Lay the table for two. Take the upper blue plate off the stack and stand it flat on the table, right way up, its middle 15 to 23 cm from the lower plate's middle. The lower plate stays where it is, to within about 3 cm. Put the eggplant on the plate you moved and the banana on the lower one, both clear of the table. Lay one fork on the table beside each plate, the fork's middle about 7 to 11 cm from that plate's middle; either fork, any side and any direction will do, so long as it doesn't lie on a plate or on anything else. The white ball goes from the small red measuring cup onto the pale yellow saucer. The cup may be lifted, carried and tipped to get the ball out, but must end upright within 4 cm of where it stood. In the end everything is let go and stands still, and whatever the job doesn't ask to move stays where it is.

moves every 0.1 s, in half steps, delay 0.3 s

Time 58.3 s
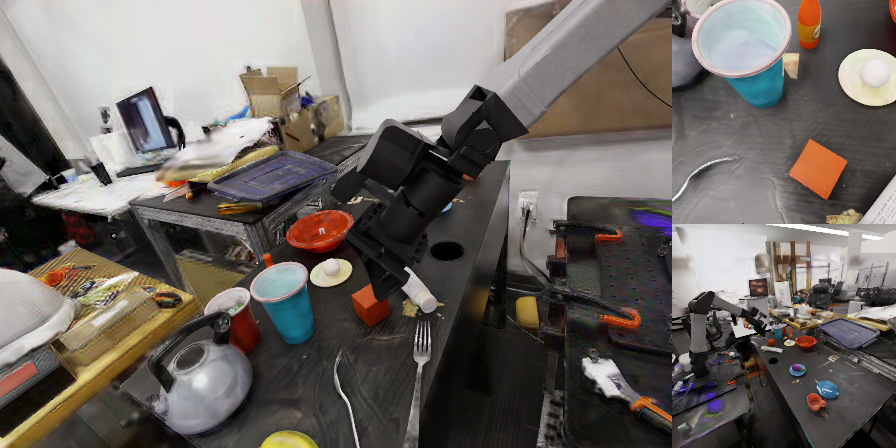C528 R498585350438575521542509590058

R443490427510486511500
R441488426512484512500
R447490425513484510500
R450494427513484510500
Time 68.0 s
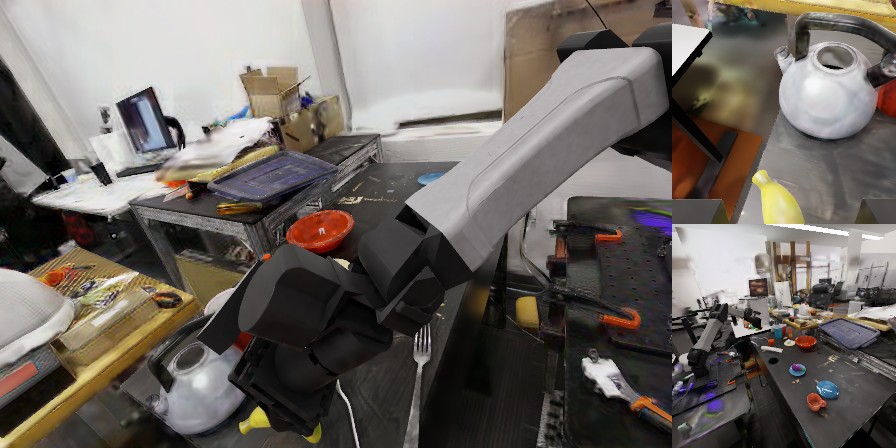C528 R461590310422561516524504597024

R540462602496526507490
R545472598497526505490
R547476595498526503490
R549476594498526503490
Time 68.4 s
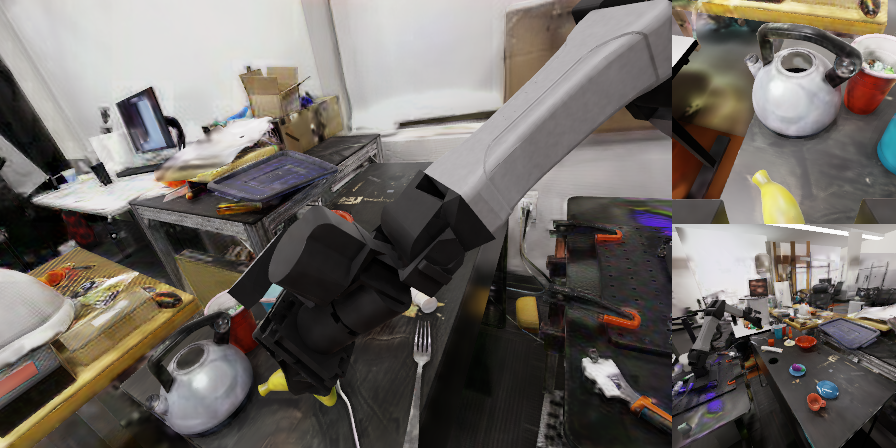C528 R467586320422560520529505596024

R548474596500526504490
R549472598500528504490
R549472598500528504490
R552474598500528504490
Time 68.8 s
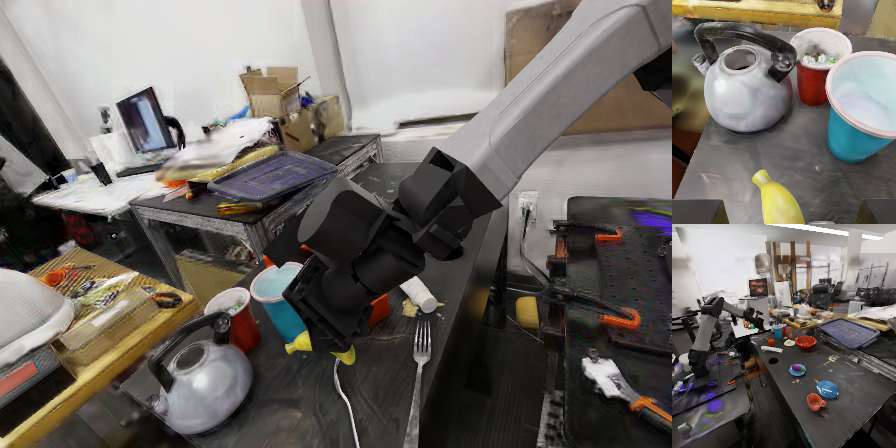C528 R474586332425561526537505593024

R553478596500528504490
R555480597500526504490
R553480596500526504490
R554480594501526503490
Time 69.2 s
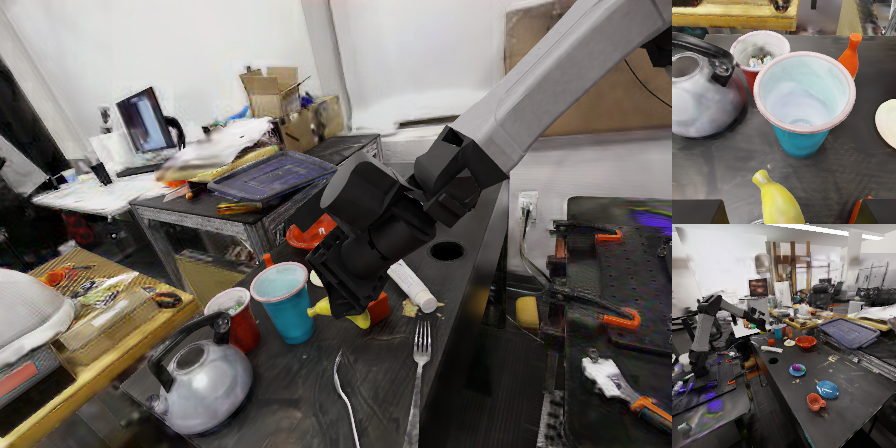C528 R481585345429562533546505589024

R553480591501526503490
R556480591501524503490
R558484587501524503490
R559486590501524503490
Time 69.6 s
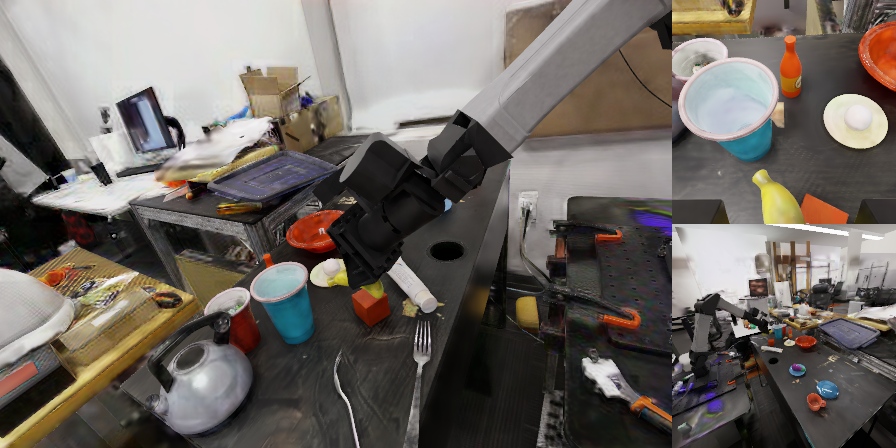C528 R488584359433562540555505583024

R558486587499524502490
R557486584500522500490
R558486583500520500490
R561488582500520500490
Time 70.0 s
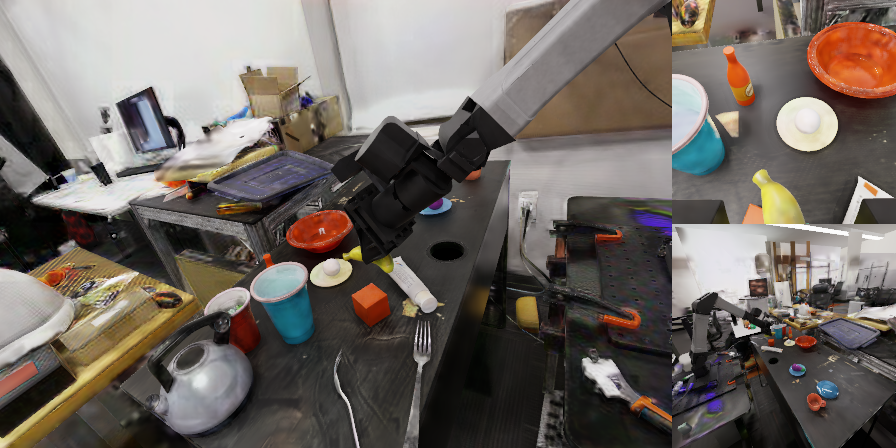C528 R496583372438562547564505577024

R563492579498518499490
R563492579499518497490
R561492578499516497490
R560492572499516497490
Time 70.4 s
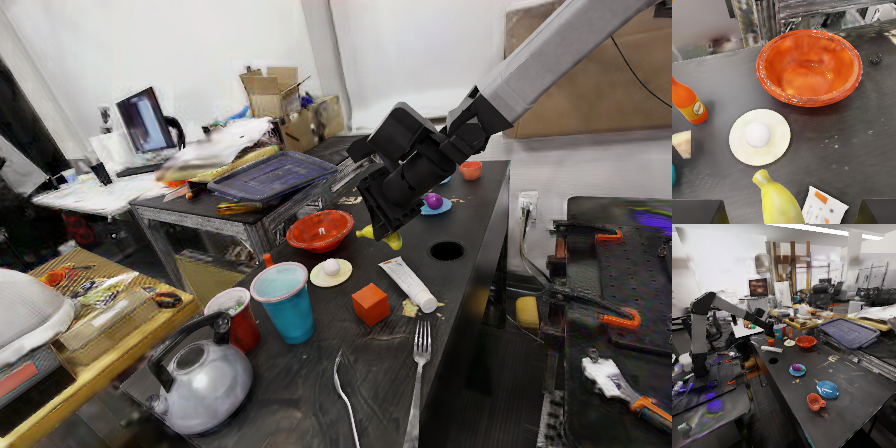C528 R503582386444562554572505569024

R562494571498516496490
R565496571498516496490
R563496570498514496490
R565496571498516496490
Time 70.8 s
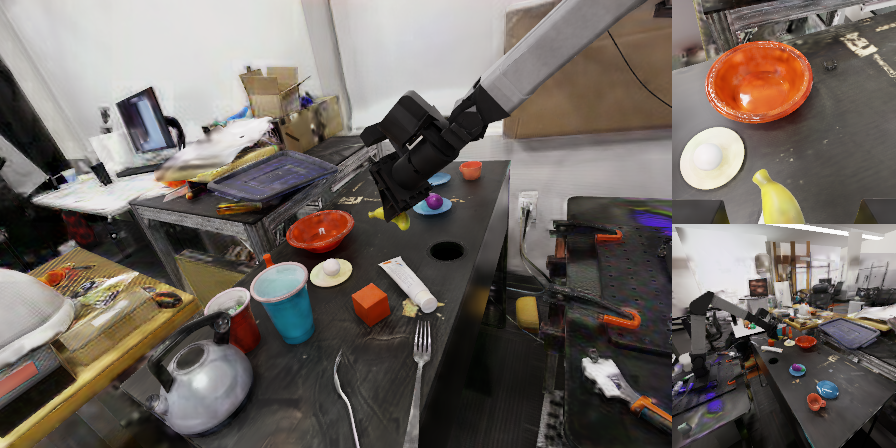C528 R510581399450562560579504561024

R563494570498516496490
R560492568497516498490
R556492570497516498490
R554492574497516498490
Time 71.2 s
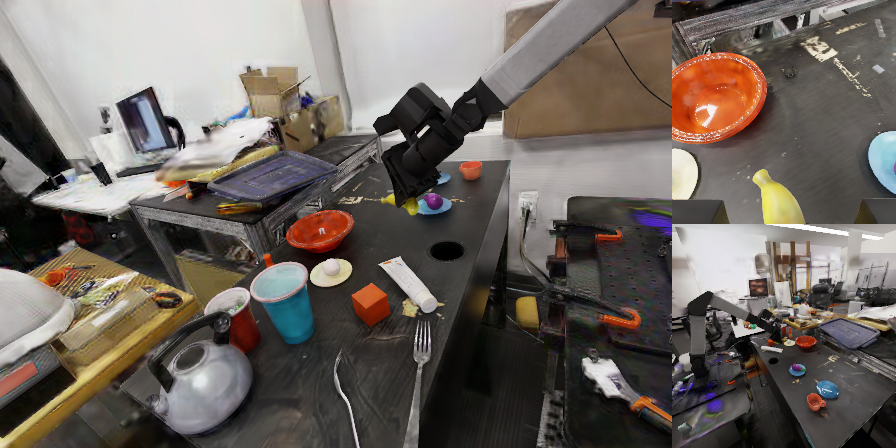C528 R518581412456562565584504553024

R549492575498516496490
R547500578496516495490
R548514577492516493490
R553528573491516492490
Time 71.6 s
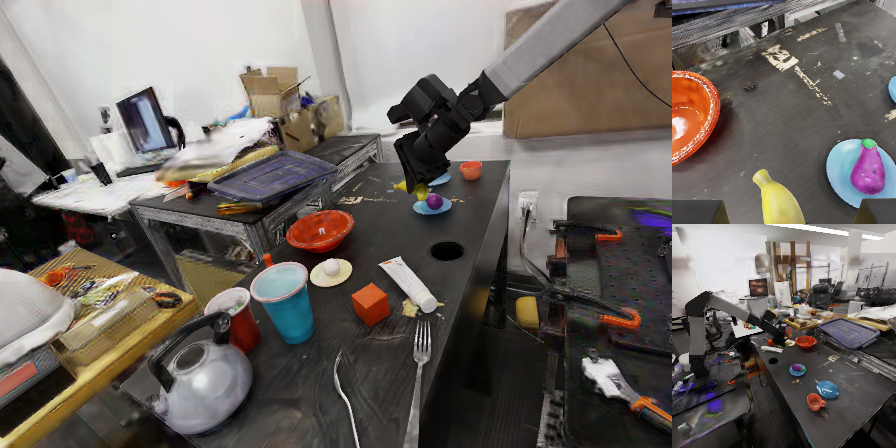C528 R526579424462562569589504545024

R556536570490516489490
R554536571489516491490
R549532570489516491490
R548532572491518492490
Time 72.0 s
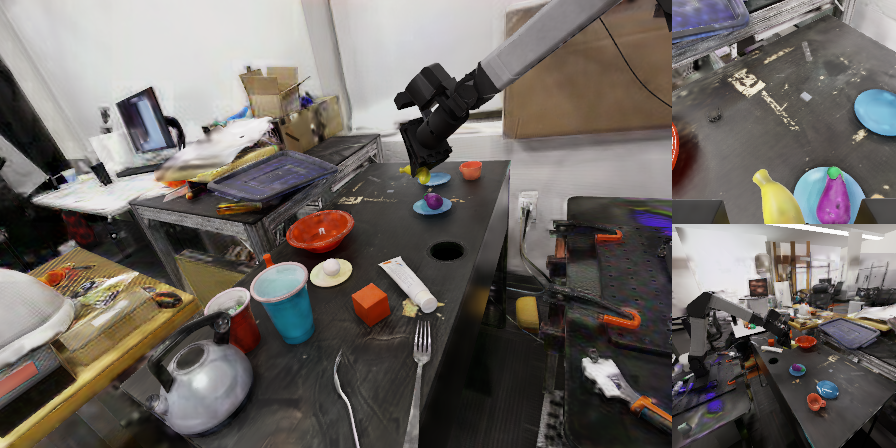C528 R532577438469561573593505536024

R550534573491518492490
R549538570491518492490
R552544570489518491490
R554548571487520490490
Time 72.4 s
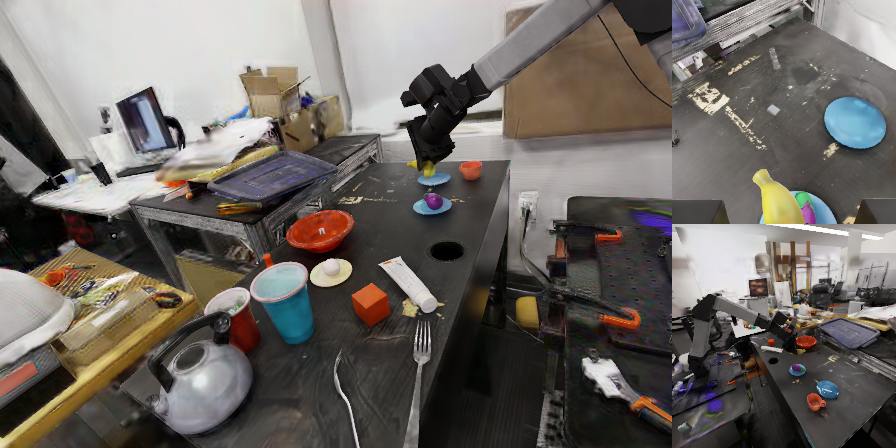C528 R538579451476561575596504527024

R551548567487520490490
R554550566486520492490
R558552564484522491490
R558554559484524491490
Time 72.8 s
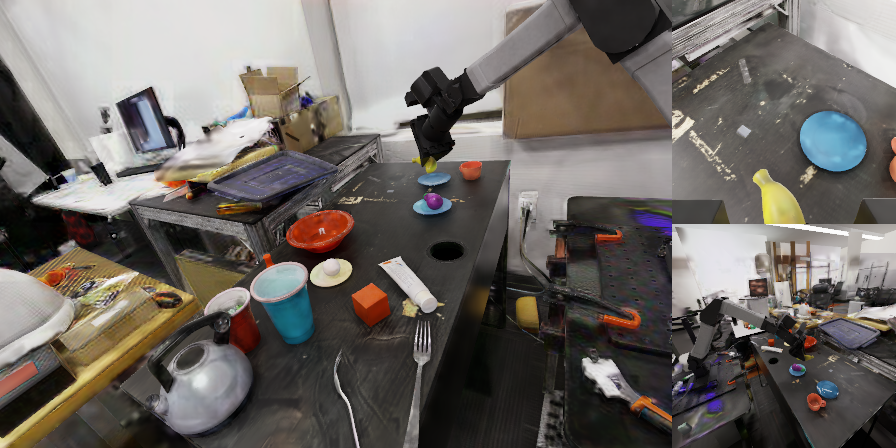C528 R543583464483562576598504519024

R560556560484524491490
R561558559484526488490
R561558554484526488490
R556558551487524490490
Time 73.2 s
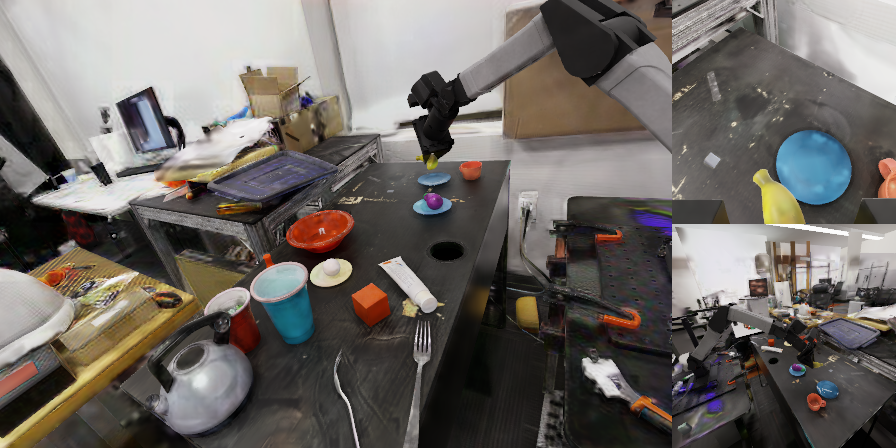C528 R548586476489564576599503512024

R551558544490522494490
R541562540493520496490
R532564533495516497490
R528556519495514497490
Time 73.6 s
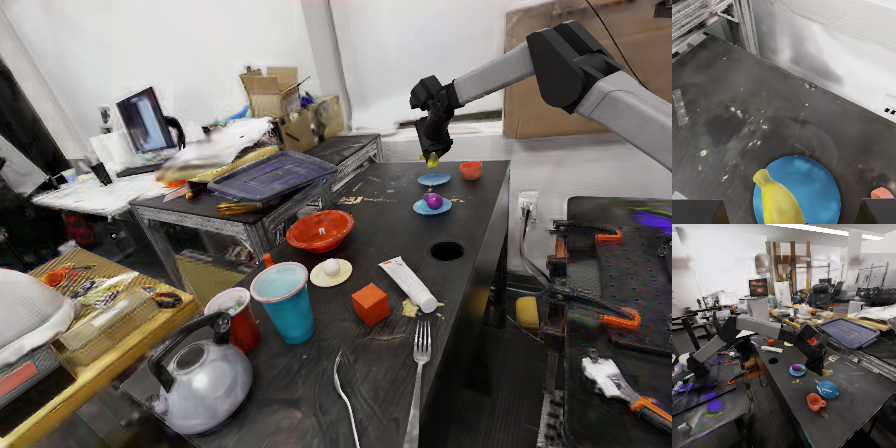C528 R552590488495565576600502504024

R527556509493512496490
R527552505493512496490
R526548506493512496490
R529548506493512496490
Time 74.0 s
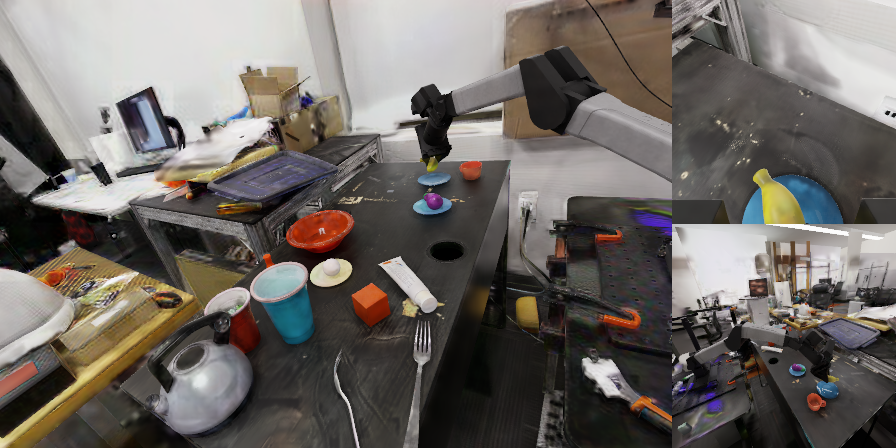C528 R552596494497564577600503501024

R530546504493512496490
R531548499491512495490
R531542499491512495490
R531542499491512495490
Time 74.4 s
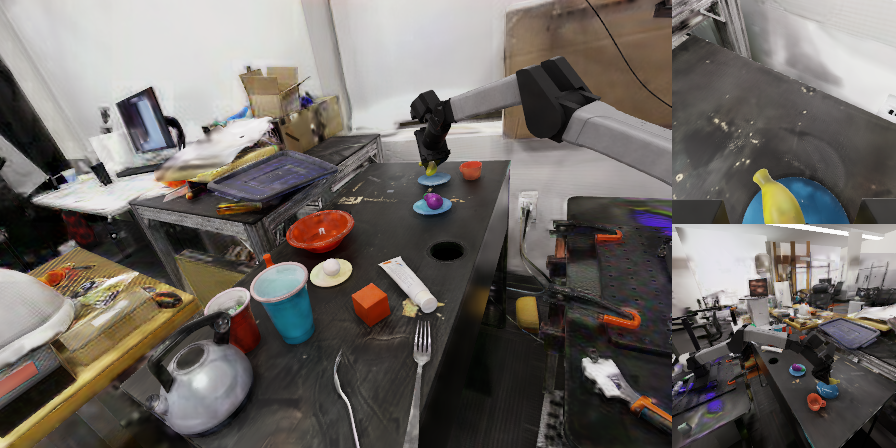C528 R552599495497564577600503501024

R531544495491512495490
R532540493491512495490
R534540494491512495490
R532540493491512495490
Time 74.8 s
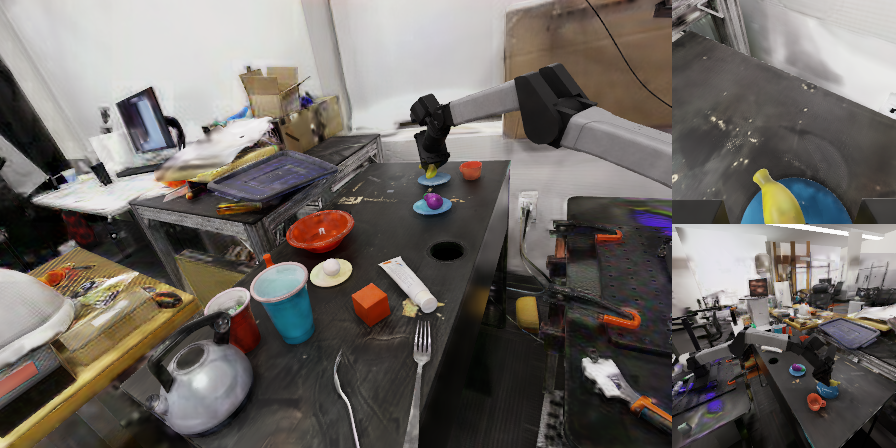C528 R552602496497564577600503501024

R532540493491512495490
R532540493491512495490
R532540493491512495490
R530536492491510495490
R523528493493506496490
R513516494495504497490
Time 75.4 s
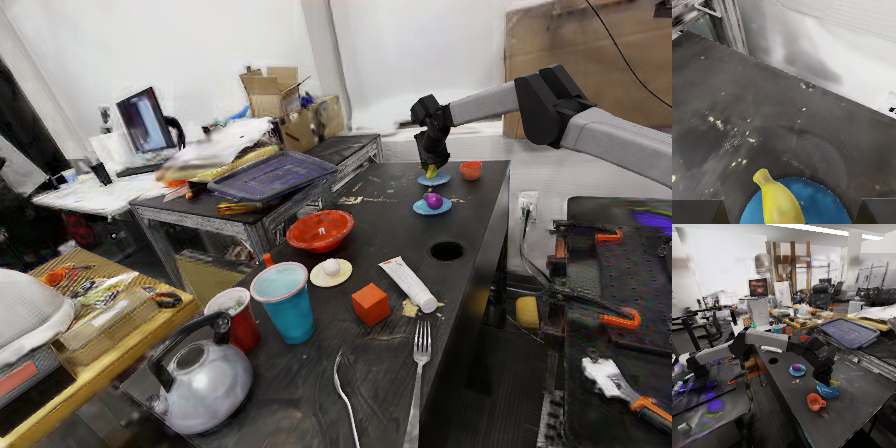C528 R552602496498564577600503500024

R503508495
R497506494
R495504497
R494500499
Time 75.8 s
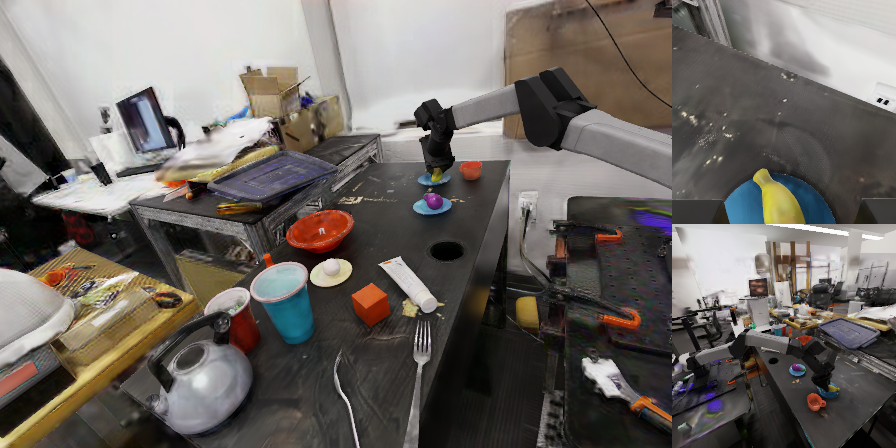C528 R556606496503566575600501495024

R494498499
R494496499
R496496500
R497496501
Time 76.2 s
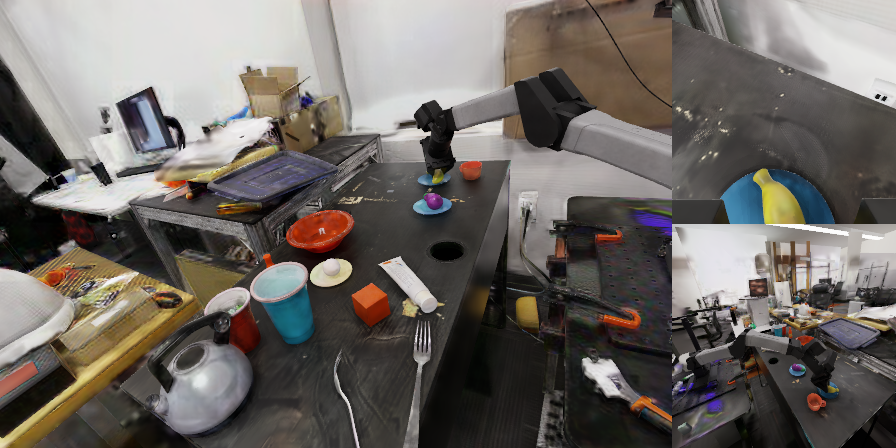C528 R557607495504567574600500495024

R497496501
R497496501
R497496501
R499496502
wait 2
R497496501
R499496502
R499498502500498500520
R499496502502498501520
R497496501502500501519
R497498501
R496492502
R498492503
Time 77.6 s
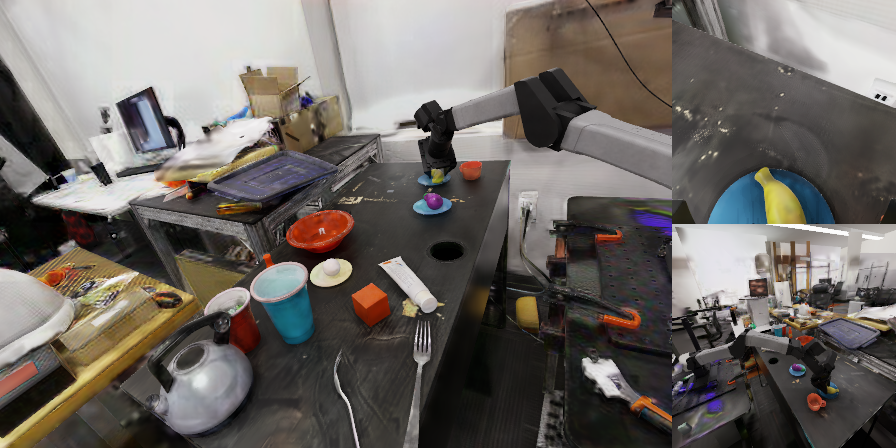C528 R557607495504567574600500495043

R498492503
R498492503
R497480505
R496470507505498503500
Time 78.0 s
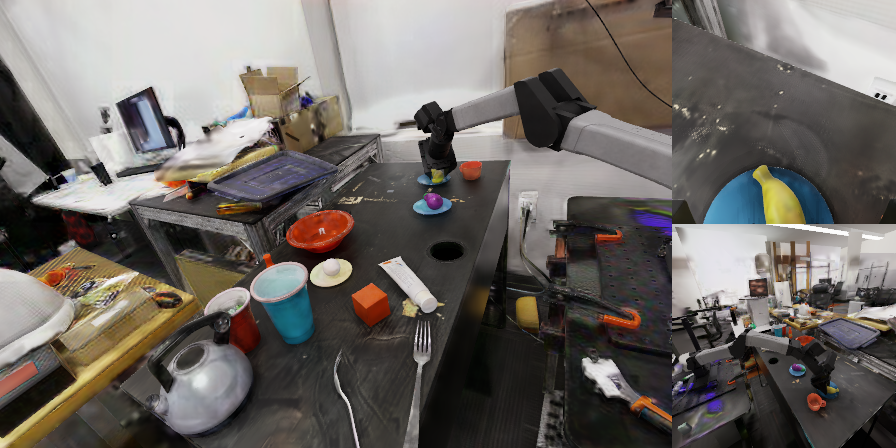C528 R557608495504567574600500495043

R494442506509498505500
R493418505511498504500
R489376496516494505500
R485336494520490505500
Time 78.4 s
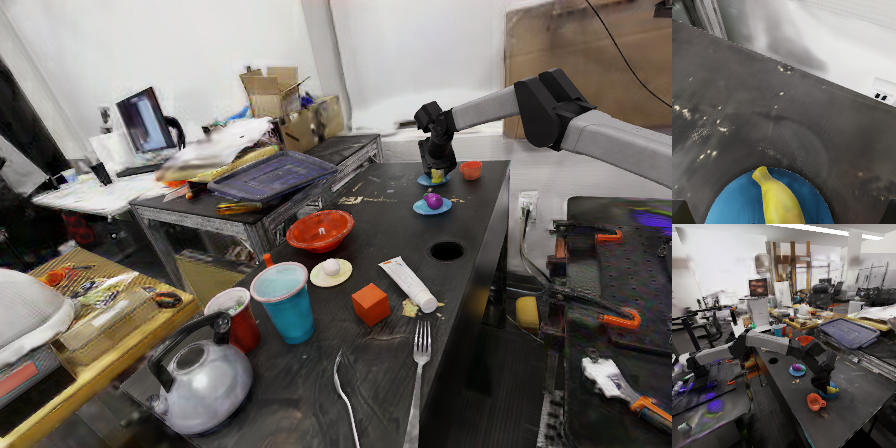C528 R557608495504567574600500495043

R485354498520490505493
R467364492522478501493
R458396473520466493500
R456440440508456482500
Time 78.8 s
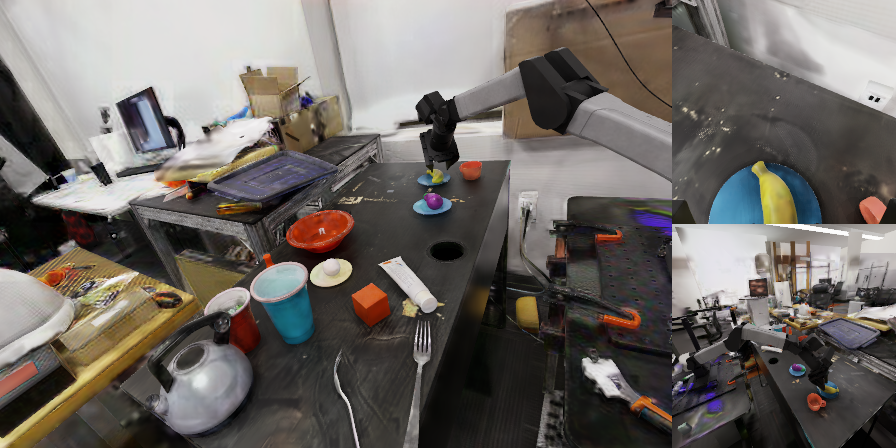C528 R558598493503566575600500496040

R450456427501452478500
R448456426501450478500
R452450428503450479500
R455444427504450481500
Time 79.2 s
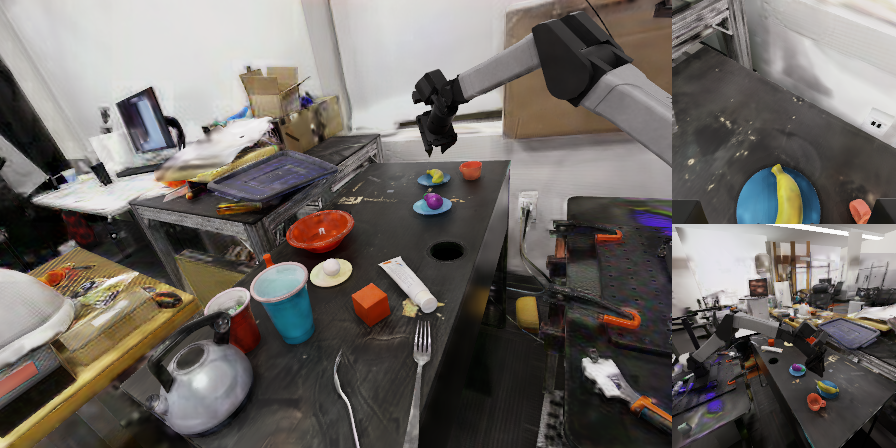C528 R554586487496562578600495509036

R456442428504450481500
R454444429506450482500
R450446427507450481500
R448452426508448482500
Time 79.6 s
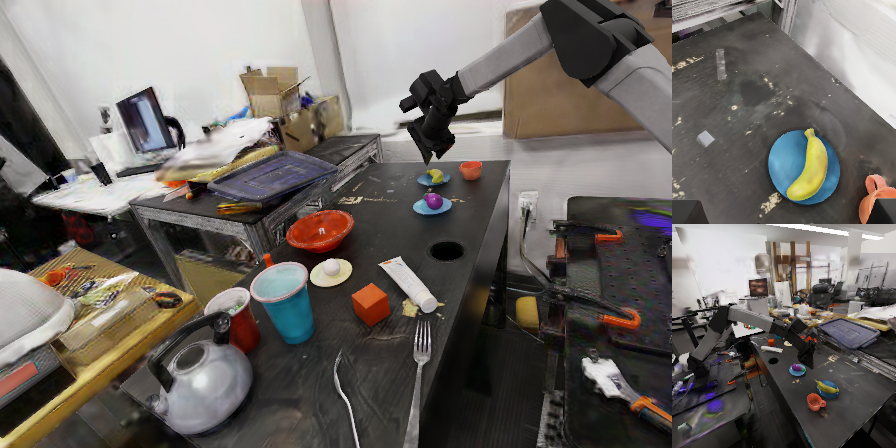C528 R548585473486566573594484532035

R448456426508448482500
R451460425509448484500
R450462427511448485500
R450464427511448485500
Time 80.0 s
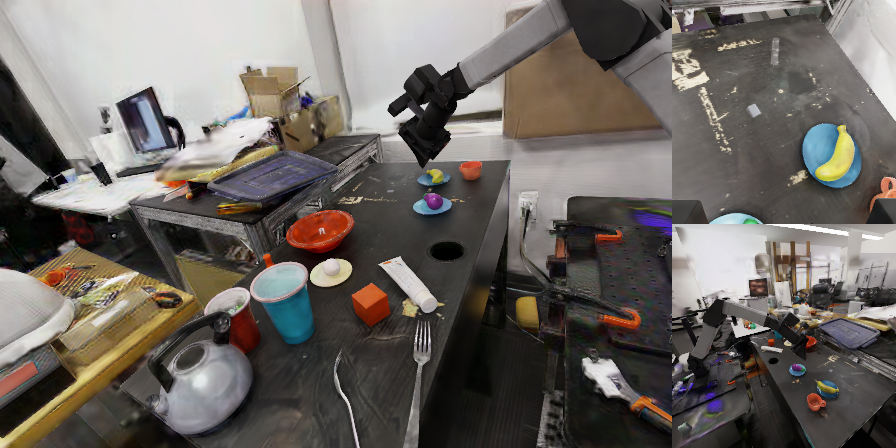C528 R542581461477568569582475552035

R447464427512448488500
R446468426513448489500
R448470426513448489500
R449476424513448489500
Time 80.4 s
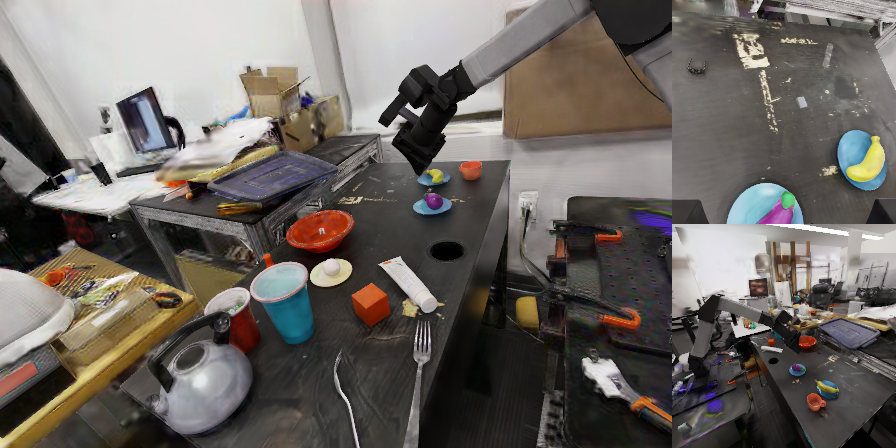C528 R535580448467570563564467570035

R449478424514448492500
R452482423512448491500
R453484422512448491500
R454486424512448491500
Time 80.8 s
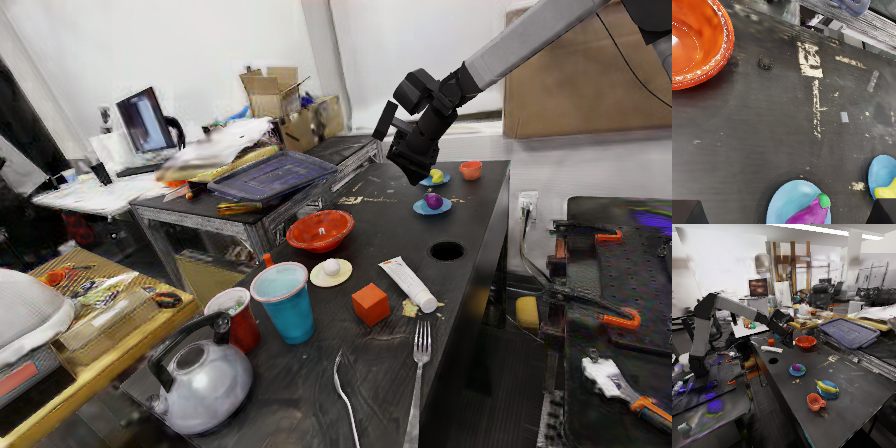C528 R529580435458571556542461582035

R455486423512448491500
R454488420511448490500
R454488420511448490500
R455488418511448490500
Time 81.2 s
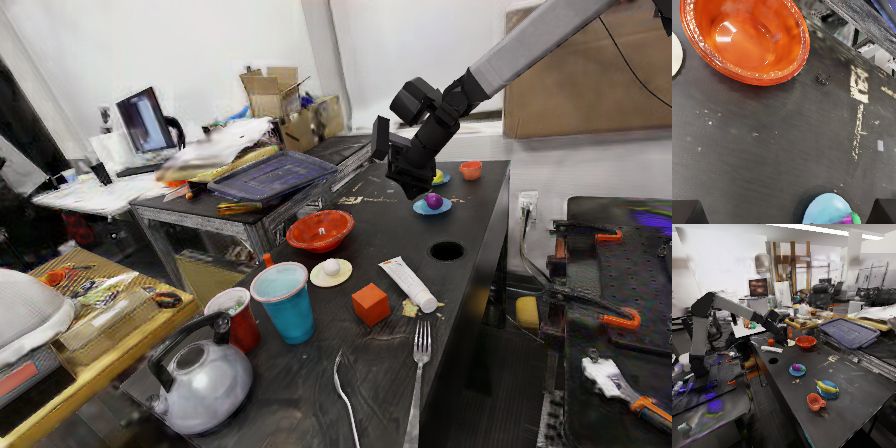C528 R523582422451573547518456588035

R461490417509448489500
R463492416510448487500
R465496413508448486500
R471500411507448483500
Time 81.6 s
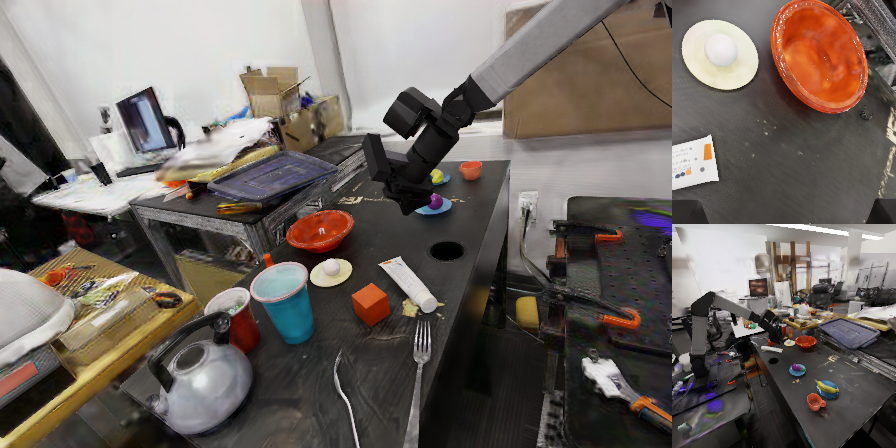C528 R516583409445575536493453588035

R474504410506448482500
R476506410505450480500
R478508411505450480500
R475508411505448480500
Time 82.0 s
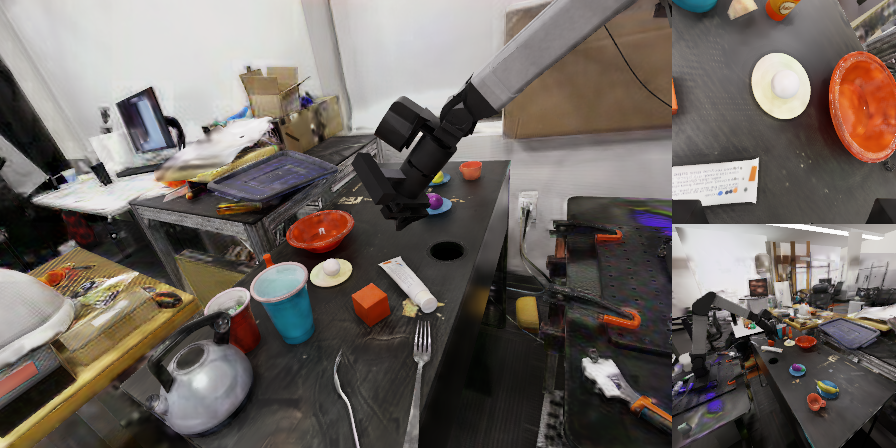C528 R509584396442577526470450581035

R470508413505448480500
R465508417505448480500
R461512417505448480500
R463518416505448480500
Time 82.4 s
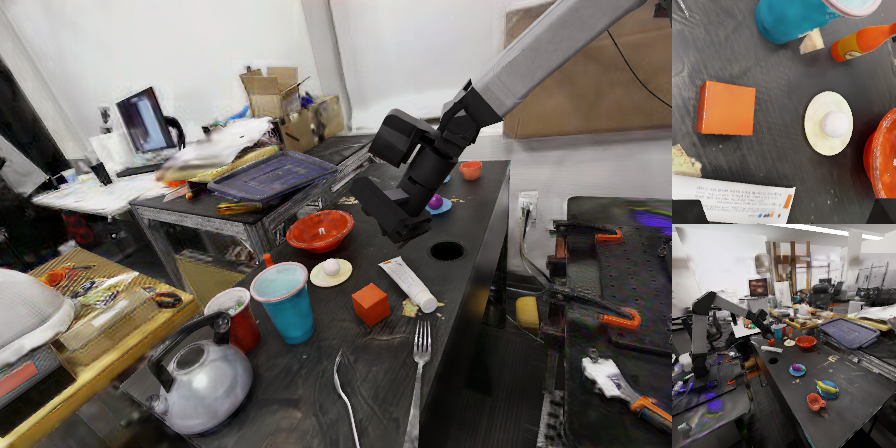C528 R505585382444581515447451569035

R471524416504448477500
R472524414505448475500
R471520416504448477500
R473520415504448477500
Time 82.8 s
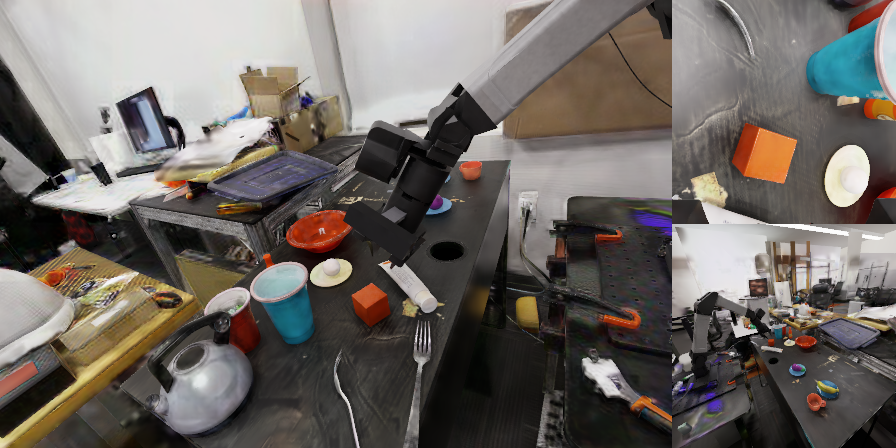C528 R499586369447585504429453552035

R476520414504448474500
R480522416504448474500
R480522416505446473500
R487524418505448473500
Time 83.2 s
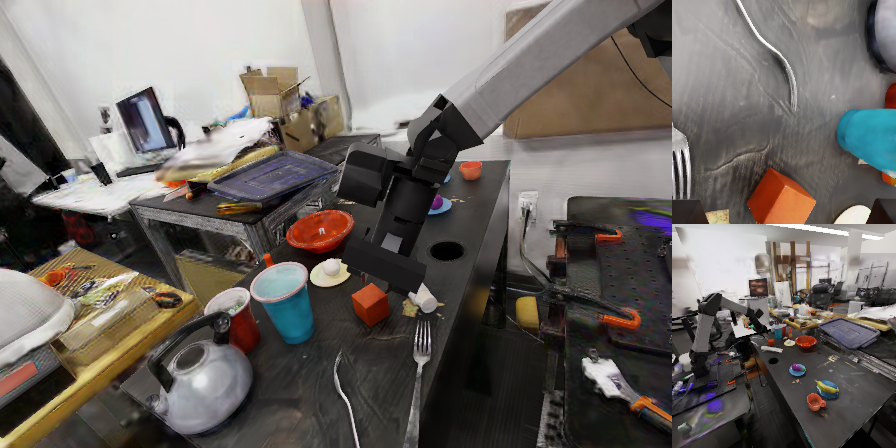C528 R494589356455589496415459531035

R489524420503448472500
R487522423502454476500
R484518433502460480500
R485514443502466485500
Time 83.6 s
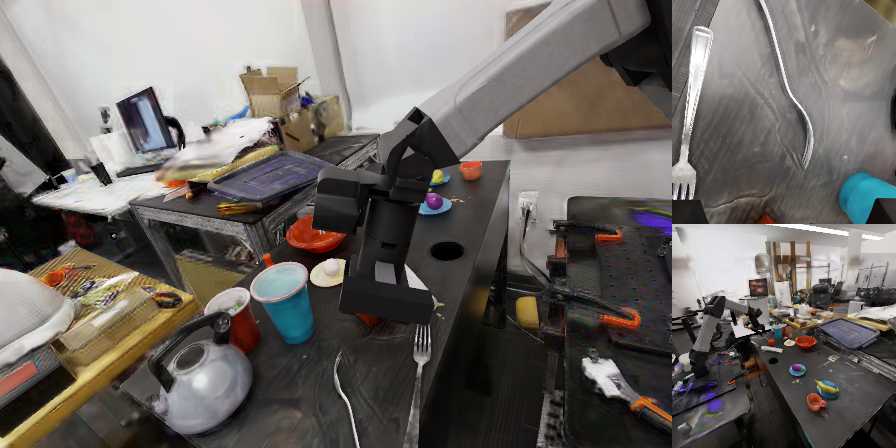C528 R488590343465593489406466508035

R486512452501472487500
R491512464501476487500
R493512473499482490500
R494512478500486493500
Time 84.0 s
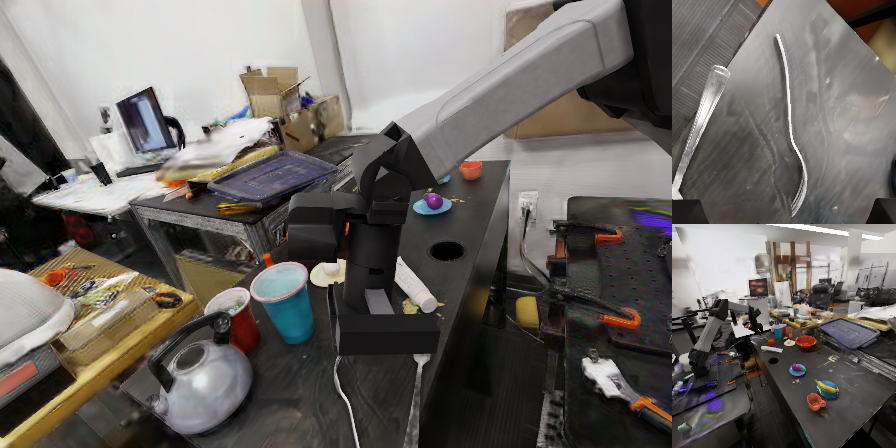C528 R483591333473595485405471490035

R497512482499490495500
R491510481498492496500
R488508481498492499500
R485506482497494501500
